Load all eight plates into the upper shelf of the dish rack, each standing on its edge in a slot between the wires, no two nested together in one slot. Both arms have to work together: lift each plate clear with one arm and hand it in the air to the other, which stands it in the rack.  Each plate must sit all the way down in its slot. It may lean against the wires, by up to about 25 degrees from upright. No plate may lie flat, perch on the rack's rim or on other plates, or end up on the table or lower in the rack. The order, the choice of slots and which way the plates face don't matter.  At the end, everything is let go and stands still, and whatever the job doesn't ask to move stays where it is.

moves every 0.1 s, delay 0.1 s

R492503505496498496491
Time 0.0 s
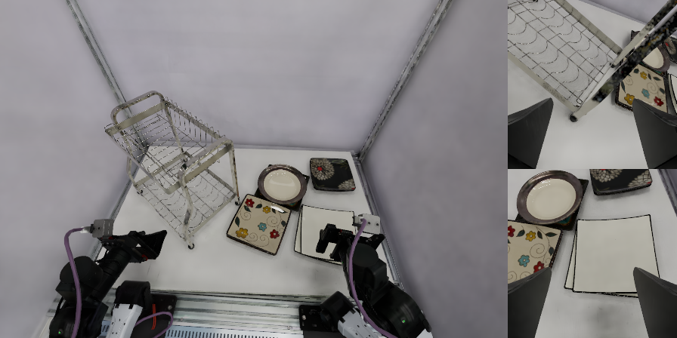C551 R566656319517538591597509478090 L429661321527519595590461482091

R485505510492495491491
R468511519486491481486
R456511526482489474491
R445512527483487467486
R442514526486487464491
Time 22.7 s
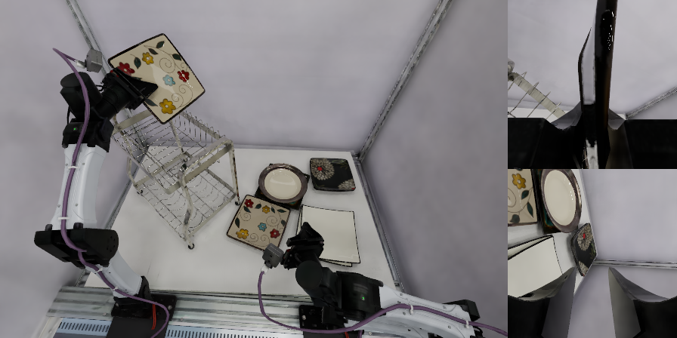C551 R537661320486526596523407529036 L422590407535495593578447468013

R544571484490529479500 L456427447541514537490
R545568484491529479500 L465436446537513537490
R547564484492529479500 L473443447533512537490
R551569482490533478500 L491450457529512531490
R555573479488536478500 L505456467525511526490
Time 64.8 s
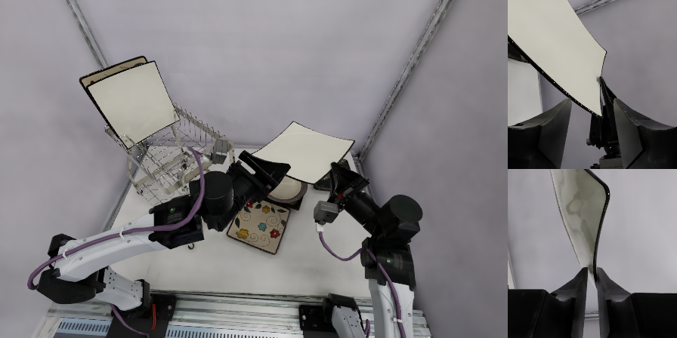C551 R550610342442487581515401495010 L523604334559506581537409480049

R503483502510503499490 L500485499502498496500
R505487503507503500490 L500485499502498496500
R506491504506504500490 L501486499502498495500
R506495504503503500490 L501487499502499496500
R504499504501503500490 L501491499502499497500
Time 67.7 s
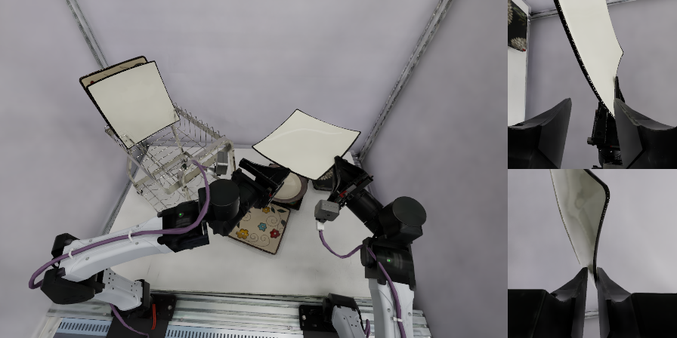C551 R552606343445482582514402488010 L524611334558510581520402497049

L487502503486500477500
L488502503488500481500
L490501502491500485500
L490499502494500488500
L490497502496500490500
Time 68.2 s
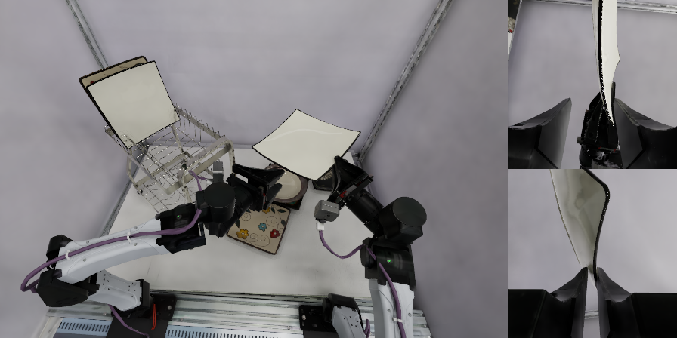C551 R552606343445482582514402488010 L523613334560511579504401510049

L490496502497499492500
L490495502498499494500
L491495501498499495500
L491495501499499495500
L492496501499499496500
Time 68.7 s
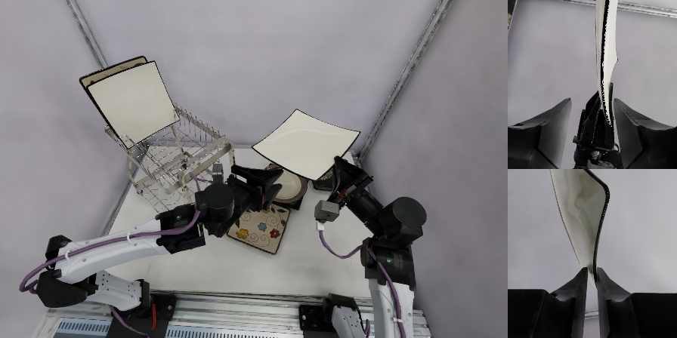C551 R552606343445482582514402488010 L522613334560510579500401512049

L494498501
L498499501
L501502501
L502503500
L502503500
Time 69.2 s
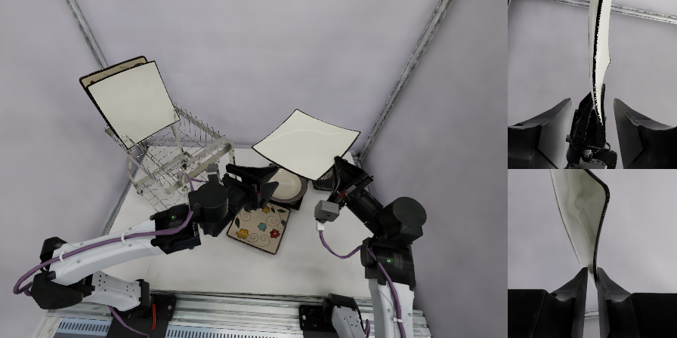C551 R552606343445482582514402488010 L520612335560508580497401513049

L502503500
L502503500
L501503500
L502503500
L501502500
L501502500
hold
L501502500
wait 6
L507502508501500500500
L512504516502499499500
L521504530
L526502540
L528495543
L527486541503502497500
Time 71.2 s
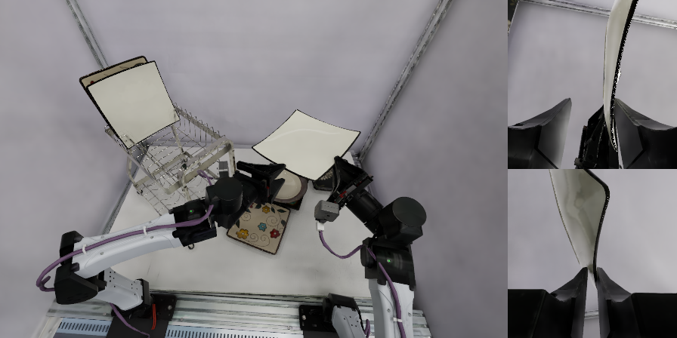C551 R552606343445482582513402488011 L529618348557511581498401514049

L523484531503502497500
L519483524503503497500
L511482513503502497500
L506481507503502497500
L501482502503501497460
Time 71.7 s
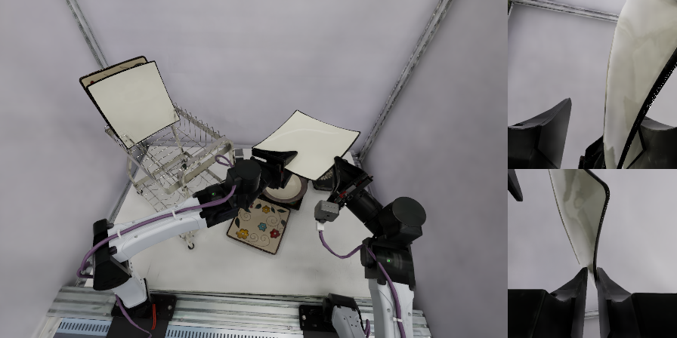C551 R552606343445483582513402488011 L535618355559510580498401515044

L500482501503501497460
L499485501503500498461
R500498500 L500494500501500501488
R500498500 L500494500501500501489
R500498499 L500495500501500501489
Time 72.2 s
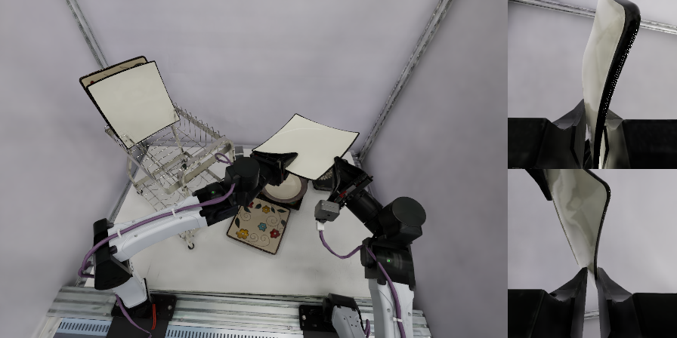C551 R552606343445482582515402489011 L535615356559507580495401513012

L501497500
L500498500
L500499499
R506502494501500499525 L499485498503500499490
R511502489501500500525 L498471497506500498490
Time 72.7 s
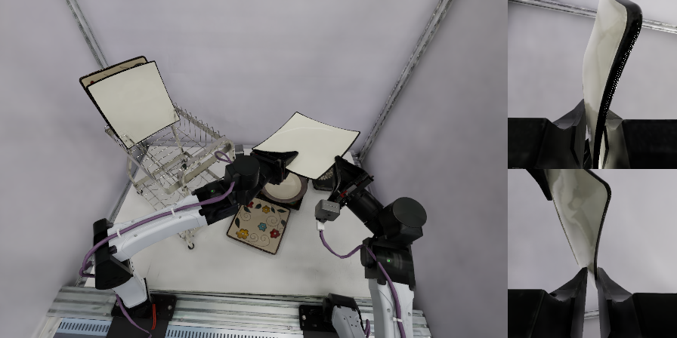C551 R552605342445481582515402487012 L535614356559507580495401513012

R520510487496500505523 L492460498509498502490
R527526490486499512500 L485449499512495503490
R529544514473498525500 L468433501517490510490
R529563537460496538500 L453413501522487511490
R529582558450495551500 L435392501527486510490
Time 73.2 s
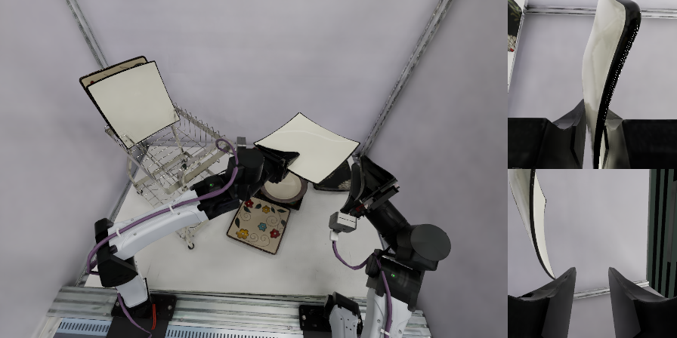C551 R561598335451471582514404475036 L534615356557518580523403505012

R533592566445497557500 L420379501530486508490
R534596562445501560500 L408384502530486508490
R533592555447504561500 L400393499530487510490
R531592548449507561500 L395401496529489511490
R529593544450508562500 L393403493530491511490
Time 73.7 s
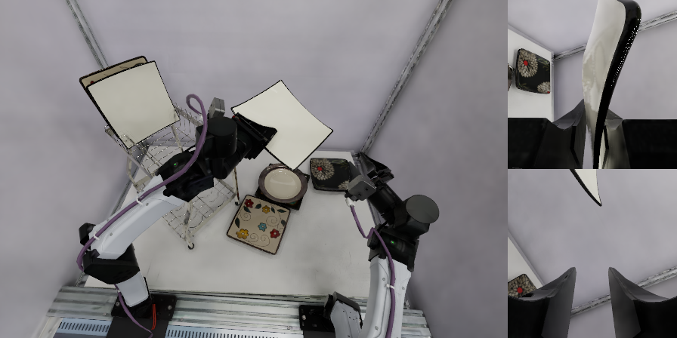C551 R572616355461482590563423512036 L512596363546513588554418484012

R527596540451509562500 L395401498533494507490
R524595536453510562500 L400402503535498505490
R522596532454511563500 L407408508537501503490
R520597529456512563500 L416414511538504503490
R518597524457513563500 L424419509539508503490
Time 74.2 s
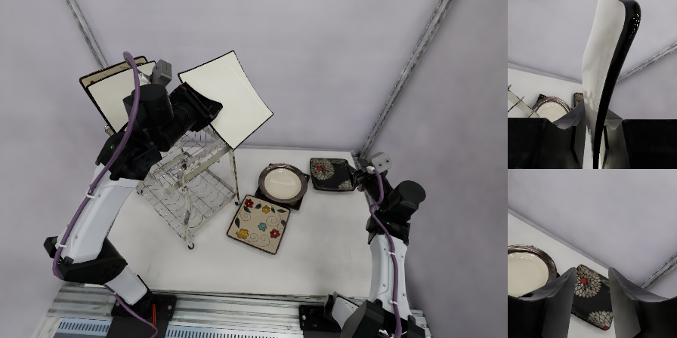C551 R583637370477497597596483522036 L471586381535507593577442475012

R516596521459514563500 L431422505540511504490
R514595518460516563500 L434425497541513507490
R513594515461517563500 L436426489542514510490
R512593512463519563500 L437428478543514513490
R511593510464520562500 L439431470543514517490
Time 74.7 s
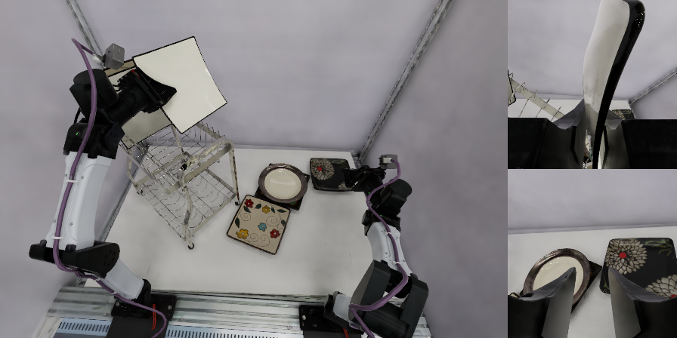C551 R590657379489513598589545504036 L437586396540498592583457464012

R511593506466521562500 L442438460541513521490
R510592504467522561500 L445444452538513525490
R510592501469524561500 L455449447535512526490
R510591498470526560500 L465455446532511526490
R510590496471527559500 L482461456527510522490
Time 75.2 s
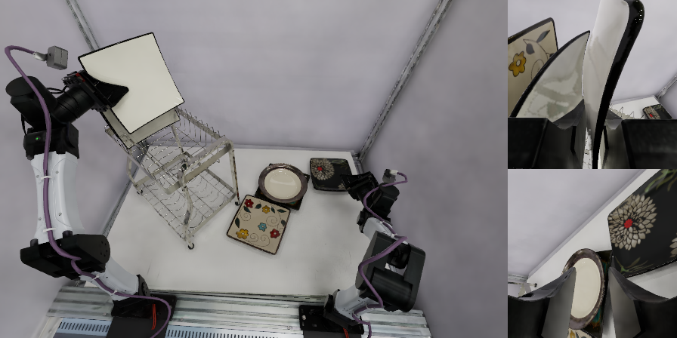C551 R596676384497528596553582478036 L408586394547490588585478452012

R510590494473528558500 L494467466523508518490
R507582499475522548500 L505467474520506513490
R503575504478517538500 L507471481518504510490
R499562505481510527500 L506473485515501506490
R496548508484506520500 L503474487512498503490
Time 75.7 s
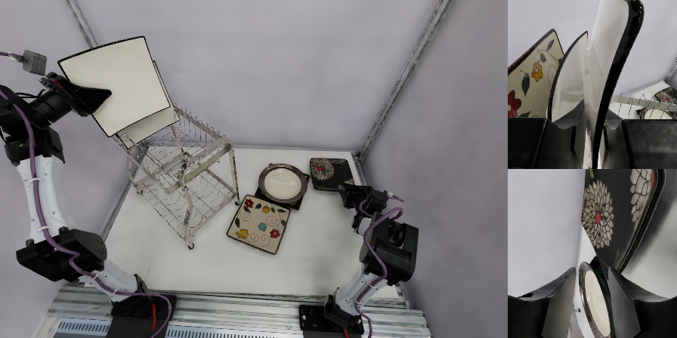C551 R602697389503542591506591458036 L405584389558487580581497441012

R493536505487503515500 L502475489511497501490
R492534500487502513500 L501476490510496500490
R491535494486502512500 L501476490510496500490
R491537491485502512500 L500476490510496499490
R491536490485502511500 L501476490509496499490
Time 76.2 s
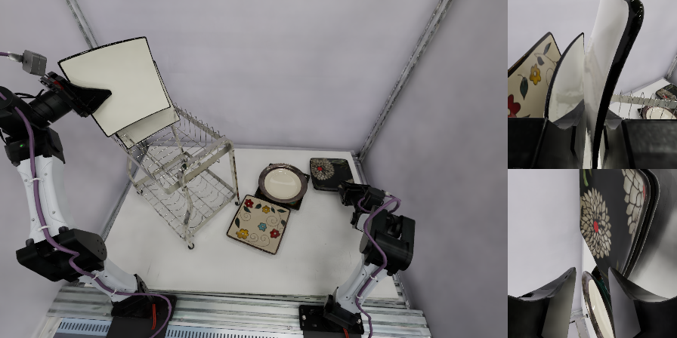C551 R602697392503540591504591459036 L405584389559486580580498441012

R491536490485502511500 L501477490509496500490
R491536489485502511500 L502477490509496501490
R491536489485501512500 L503480490508497501490
R491535489486501511500 L502486493505498501490
R493532489487501509500 L500494499
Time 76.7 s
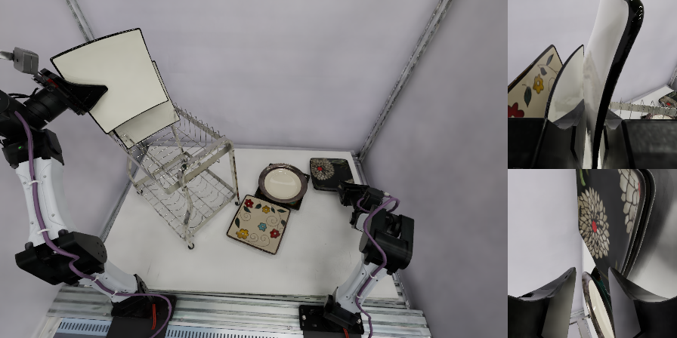C551 R601701392502544590499590456036 L406576385557479580582504443012

R494525490489500507500 L497502505
R495518491491500505500 L495507508498499498490
R496514492493500503500 L495507508498499498490
R497511494495500502500 L495507507
R498507495497500501500 L496507507
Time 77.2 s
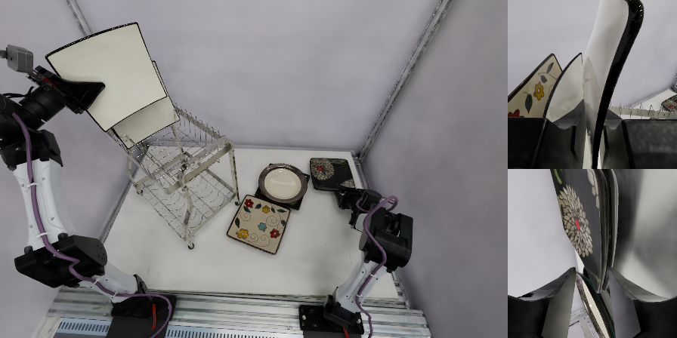C551 R600706390500550587494587450036 L406575385556478580582504444012

R499504497 L496508507
R499502498 L497508506
R499501498 L497507505
L498505503
L500503501
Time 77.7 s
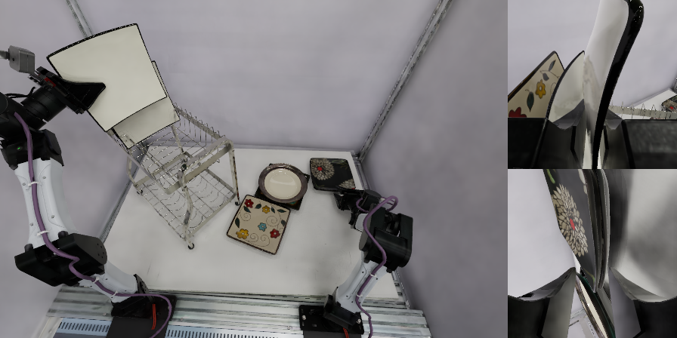C551 R600706390499551586494586449036 L405577387555479580583503444012

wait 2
R501498501
R501497501
R501497501
R501497501 L501499499
R501497501
R501496503 L505501505499500502490
R500496504 L508503511498500503490
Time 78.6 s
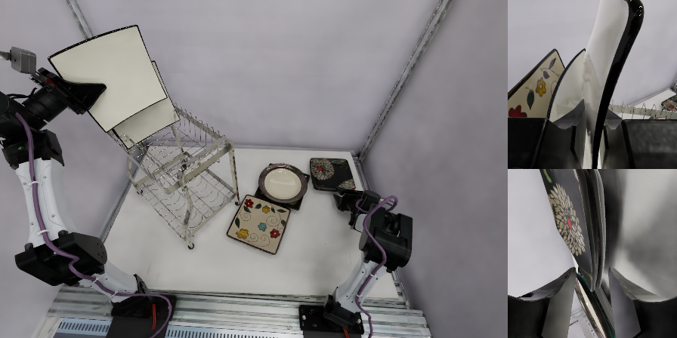C551 R600707389499552585493585448036 L405578387555479581583501444012

R500495506502499499500 L512505517497500504490
R499493507 L514503520498500505490
R500492508 L516502520499500506490
R500492510503498499500 L515501518500500507490
R501492511503499499500 L511504511502500506490
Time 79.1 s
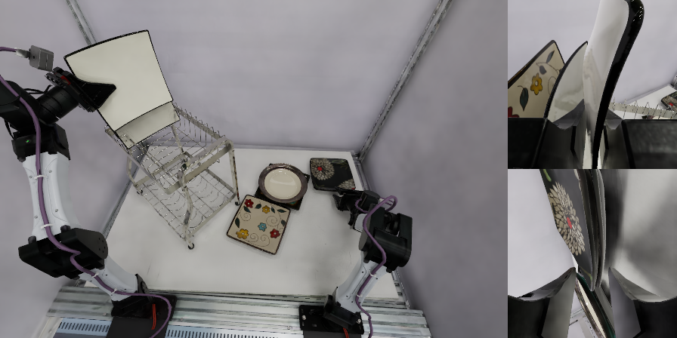C551 R599707390499552586494585448036 L408583395555486583583498445012

R502491511503499499500 L509507504503501506490
R501493511502499499500 L507508498504502505490
R502494510 L508506494505502505490
R502495509 L508498492507502506490
R502497507 L507489490508502507490
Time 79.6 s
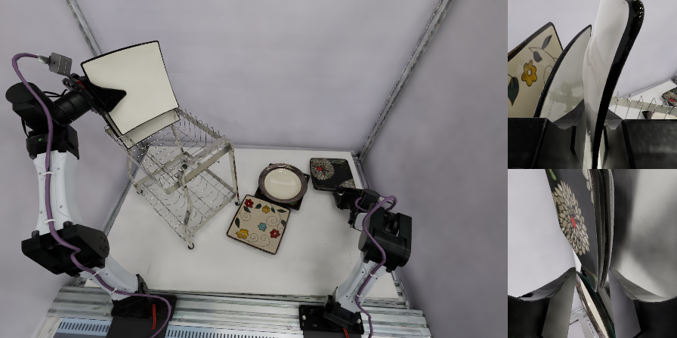C551 R599706391499550586495586450036 L409591398555490583583495445012

R502498506 L506484490509502507490
R502498506 L506483490509502507490
R502499506 L506483490509502507490
R500501503 L506483490509502507490
R499503500 L506484490509502507490
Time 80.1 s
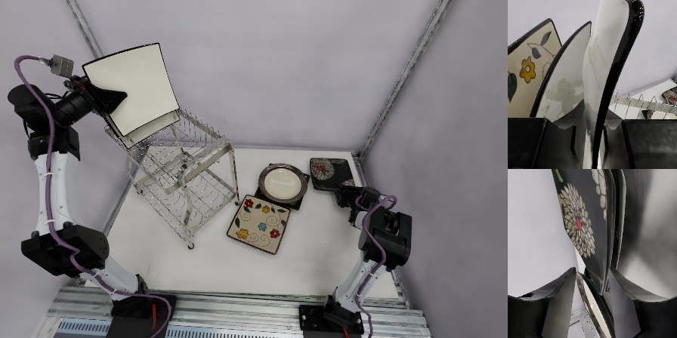C551 R600704393499549587495587451036 L409591398555490583583495445012

R499503499 L506484491508502506490
R499502499 L506487491506502504490
L506491492503502502490
L505495493
L505498495
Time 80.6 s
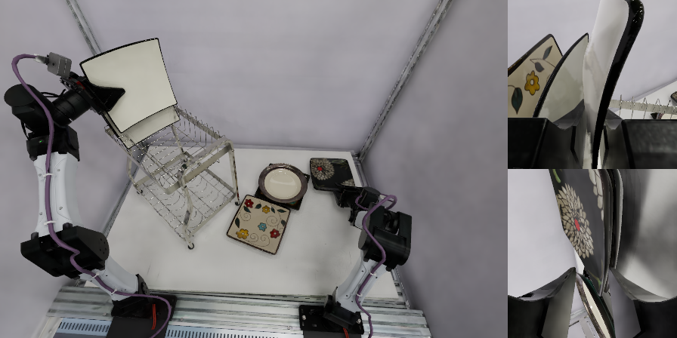C551 R600705393499550586495586450036 L410586396555485582583505445012

L503502498
L501504500
L500504502
L499504502
L499504502
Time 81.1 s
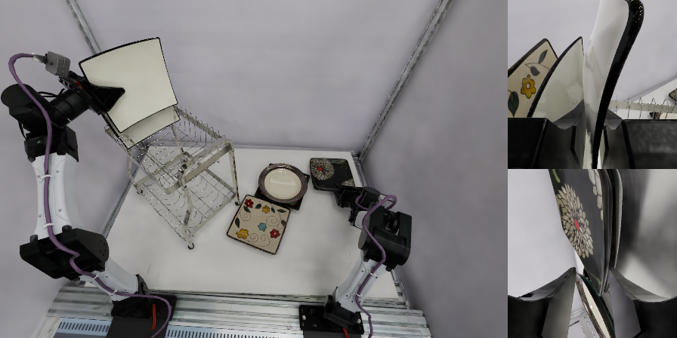C551 R600705393499550586495586450036 L411586395557486581582506443012

L499504502
L499504502
L499504502
L499509502
R500500502 L499514502
R500500504501499499500 L499521502
R500500506 L499523501
R500499507 L500519498
R500498507 L501514495505500502490
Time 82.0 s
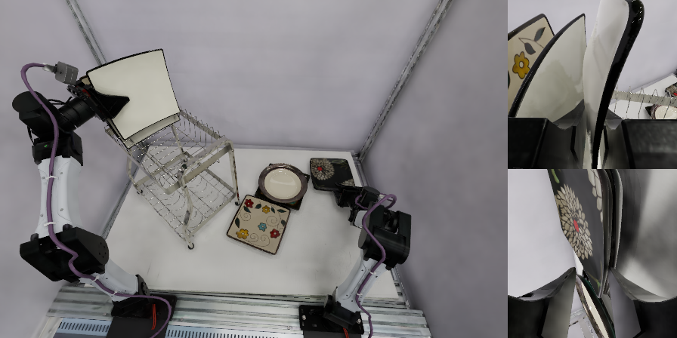C551 R600706394499550586496586450036 L410596397557490582582499443012

R500498507 L502510494507499503490
R501499507502499500500 L502510494507499503490
R501499509 L502509495507499503490
R501499510 L502508495507499503490
R501498510 L502506496506499503490
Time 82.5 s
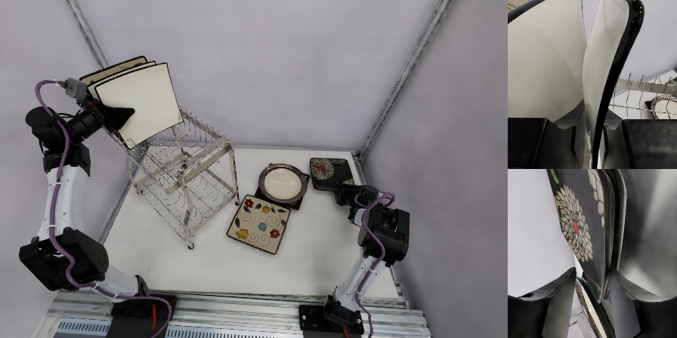C551 R600706396498550587496586450036 L411604395557489581582500443012

R500499511 L501506497506499502490
R500500511 L501504499505499502490
R500500511502499500500 L500505500504499502490
R500501508 L500504501
R501500505 L500504502
